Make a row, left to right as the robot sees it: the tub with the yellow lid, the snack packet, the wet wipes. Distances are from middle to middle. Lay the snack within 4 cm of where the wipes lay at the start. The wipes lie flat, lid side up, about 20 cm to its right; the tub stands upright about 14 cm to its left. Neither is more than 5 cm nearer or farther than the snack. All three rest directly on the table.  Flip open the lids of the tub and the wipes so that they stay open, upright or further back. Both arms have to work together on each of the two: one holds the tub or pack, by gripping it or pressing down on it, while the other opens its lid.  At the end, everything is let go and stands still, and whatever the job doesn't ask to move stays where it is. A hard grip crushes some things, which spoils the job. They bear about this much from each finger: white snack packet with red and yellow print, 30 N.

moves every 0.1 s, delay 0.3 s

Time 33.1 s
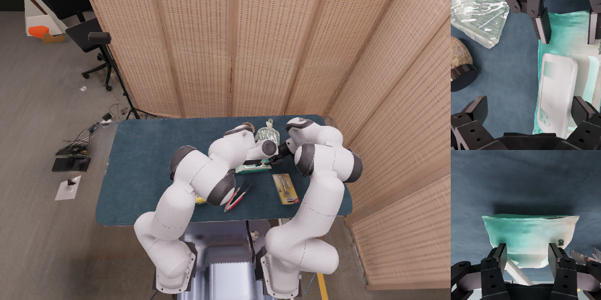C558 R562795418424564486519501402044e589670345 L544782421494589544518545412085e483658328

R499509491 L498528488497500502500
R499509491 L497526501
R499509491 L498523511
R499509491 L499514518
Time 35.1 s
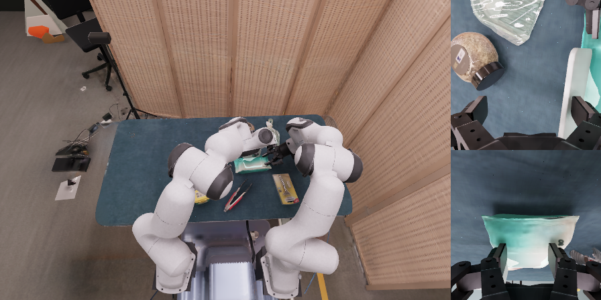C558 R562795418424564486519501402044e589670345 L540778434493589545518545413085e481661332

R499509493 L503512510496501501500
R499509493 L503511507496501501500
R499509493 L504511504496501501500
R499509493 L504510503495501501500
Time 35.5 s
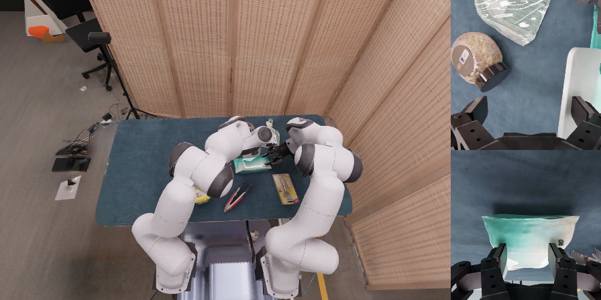C558 R562795418424564486519501402044e589670345 L539779437493589545518545413085e482662334

R499509493 L504510502495501501500
R499509493 L504510502496500501500
R499509493 L503510502497500501500
R499509493 L502507502
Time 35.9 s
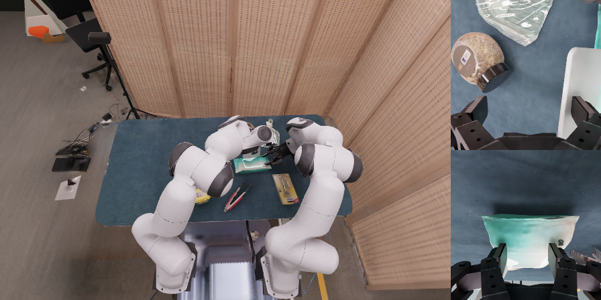C558 R562795418424564486519501402044e589670345 L539779438493589544518545412085e482663335

R499509493 L501504501
R499509493
R499509493
R499509493
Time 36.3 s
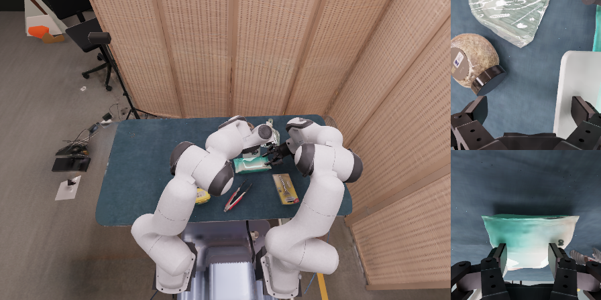C558 R562795418424564486519501402044e589670345 L540781438492591542517542411085e482664336

R499509493
R499509493
R503499494498499499540 L501489492
R508489495498499499540 L502479483
R507489495498499499539 L502464481
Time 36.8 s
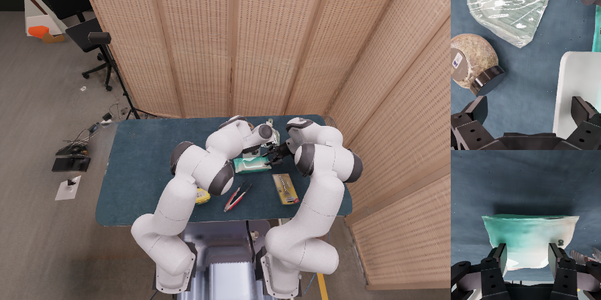C558 R562795418424564486519501402044e589670345 L540782438492591541517542411085e482664337

R506489495498499499529 L501452479
R505489495498498499520 L497455479
R504489495498498499511 L480468477495500499500
R504489495 L463484475491501497500
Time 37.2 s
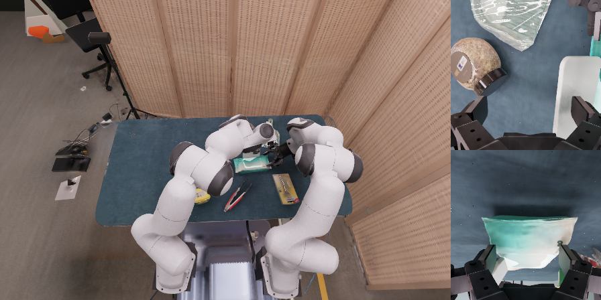C558 R563795418424564486519501402070e589670345 L542778438493591542517542411085e481663335

R504489495 L449495473488501495500
R503488496 L442499471487501493500
R503489497 L443498469487502492500
R502491498 L447497465488502491500
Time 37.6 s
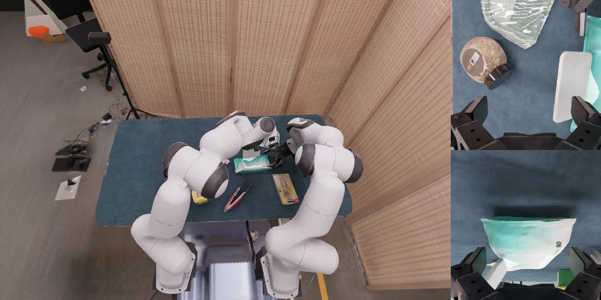C558 R564795418425564486520501402085e589669345 L540769435494592538519538410085e477657332

R501495498 L463495469492502493500
R502485499501499496500 L465495468493502493500
R504474499503497492500 L465496466492502493500
R506462500504496489500 L460497463490502492500
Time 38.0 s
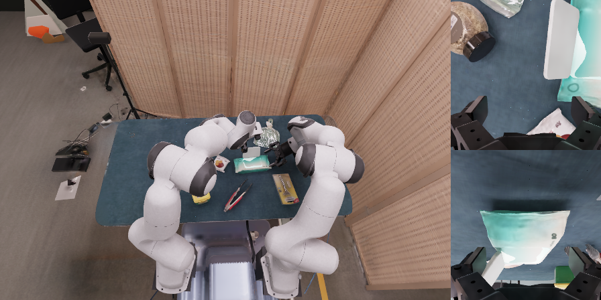C558 R565792417425564484520500402085e589668344 L524770430501597524521523405085e467652330

R503468499503497491500 L466497470493501494500
R502465497504497490500 L462497469493501495500
R502466495504496489500 L461497466492501494500
R504463495504496487500 L458497461490502493500
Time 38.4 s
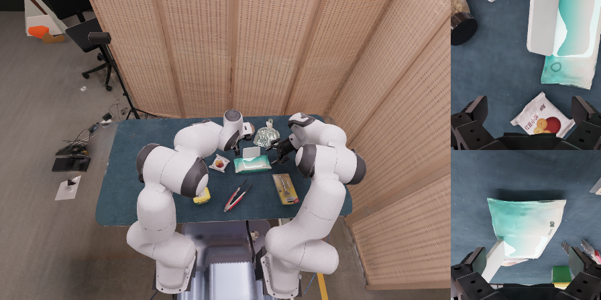C558 R567785418429569484523501403085e587664340 L515770424509599514522512403085e462649327

R502473496503497490500 L465497467493501495500
R494473497504497489500 L463496467497501494500
R486474497505497489500 L463497465501500491500
R481472498505496487500 L458498461503500488500
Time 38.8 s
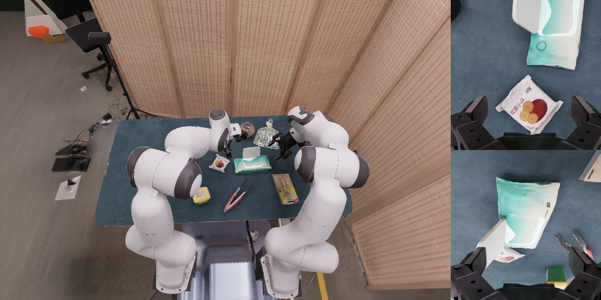C558 R568774418437576483528502404085e583657334 L506771418517598506522502402085e457646323

R484480499505497489500 L464498468504499492500
R476488499505497489500 L460498469505499493500
R468496500506497488500 L460497468506499492500
R460501500506496487500 L457498466506499489500
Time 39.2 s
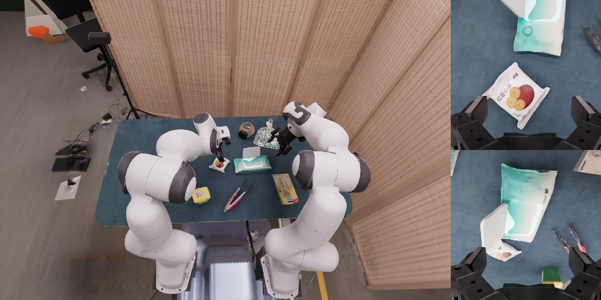C558 R565764418446582483532502405085e579651327 L497771411528596503522497402085e453643318

R467503500505497490500 L463498471505499493500
R464504500506497489500 L460499470505498493500
R464505501507497488500 L460498469505498491500
R460506501507496487500 L456498465505498489500
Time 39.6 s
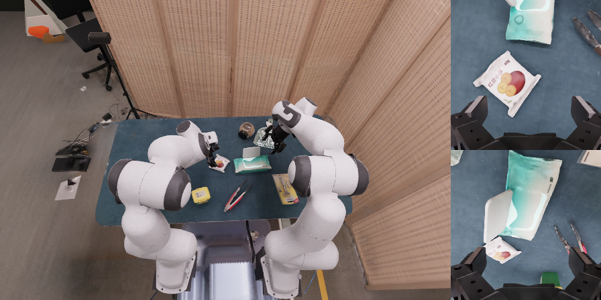C558 R557760418455588484536501407085e574648322 L488771405539592507522498403085e450641312

R467505500506497490500 L465498469503499492500
R464504500506497490500 L464498468503499491500
R464504501507497490500 L466497467503500489500
R460504502507496488500 L462498463503500487500
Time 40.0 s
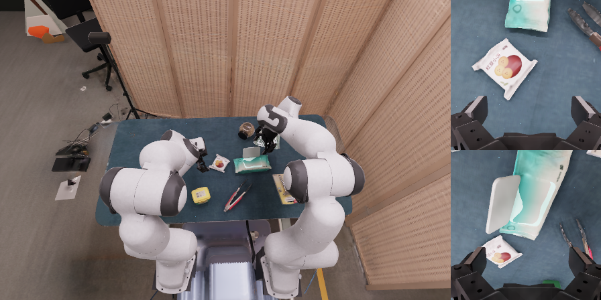C558 R546760417466593486540501408085e570646320 L478772400547587512524500403085e448640307

R467504502506497491500 L469498468502499490500
R464504502506497491500 L470499467503499489500
R462504502507497490500 L472501465503499488500
R458505503507496489500 L468503460503499486500
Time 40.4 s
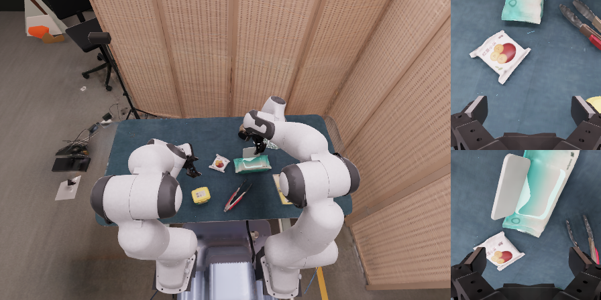C558 R536760417477597489544500410085e566645318 L468773393556582515525500403085e445639303

R465504502506497492500 L476503466502499490500
R462504503506496492500 L479507464503498489500
R461505505506496491500 L483511461503499488500
R456505507507495489500 L482515456503499486500
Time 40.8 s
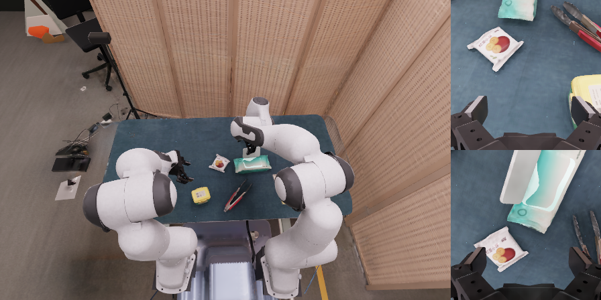C558 R526760416488599492547499412085e562645317 L458774386565574518526500403085e441639301

R462505508506496493500 L485523453503499485500
R471506509504497497500 L491529453502498484500
R484507510 L497532455502498485500
R492508512 L501527464501499489500
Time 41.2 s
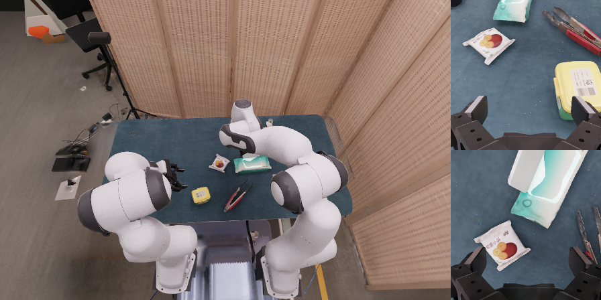C558 R517760414499600497551498414085e559645317 L452776377573565521527502404085e438639302

R494508512 L505524470500500490500
R493508511 L508520475500500491500
R494508509 L509518479501500492500
R495506506 L507516481500499493500
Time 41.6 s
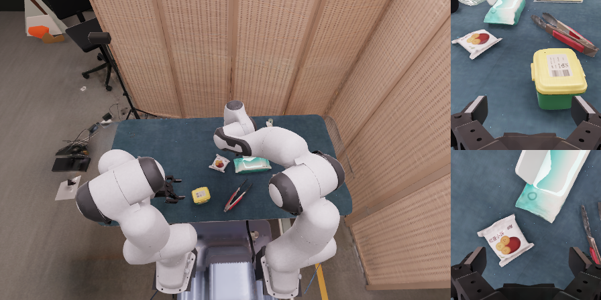C558 R513759414502600499552498415085e557646317 L450784367580555525529501404085e433642312

R496503503 L506514484500499494500
R497500501 L504512486500499495500
R498498500 L504510487500499495500
R499497499 L504509488500499496500
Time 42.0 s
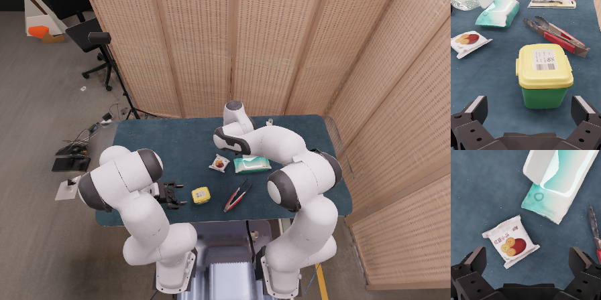C558 R512762416501600499552499415085e557647319 L452788362584548525529501404085e430645320

R501498498 L504508488500499496500
R502499498 L504508487500499496500
R502499498 L503505489499500497500
R502499498 L503503491
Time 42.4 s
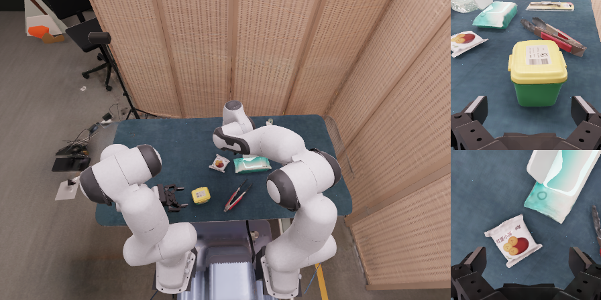C558 R511762417500600500553500415085e557647320 L453791360585545526529501404085e428648325

R501499497 L502501493
R501499497 L502500494
R501499497 L503500493
R501499497 L503500493
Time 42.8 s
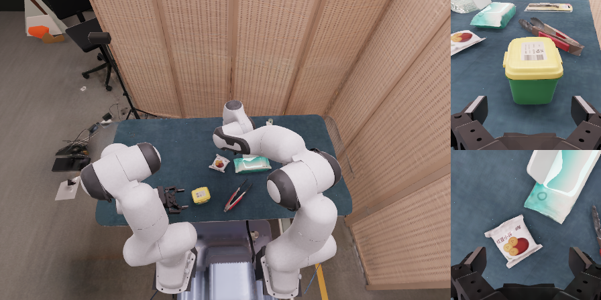C558 R511762417500600500552500415085e557647320 L453793359586543526529500404085e426650328

R501499497 L503500493
R501499497 L502500493
R501499497 L502499494
R501499497 L502499496
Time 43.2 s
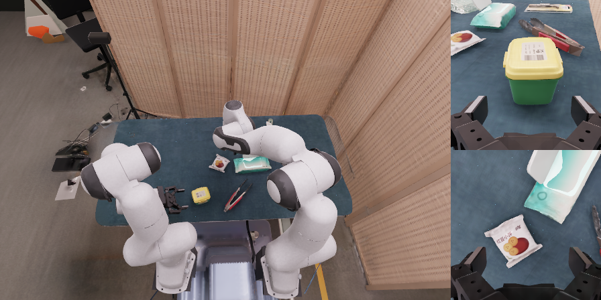C558 R511762417500600500552500415085e557647320 L453793358586543526529500404085e426650328

R501500498 L502499497
L501499499
hold
hold
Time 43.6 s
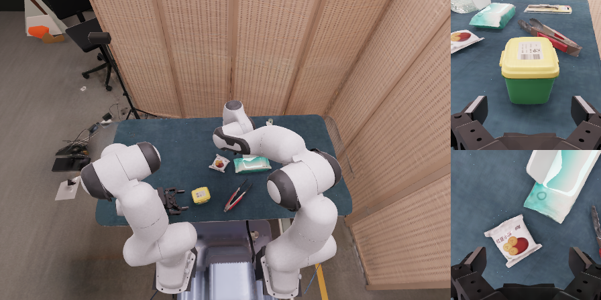C558 R511761417500600500553500415085e557647320 L454793357587542527530499405085e426650329

hold
hold
hold
hold
hold
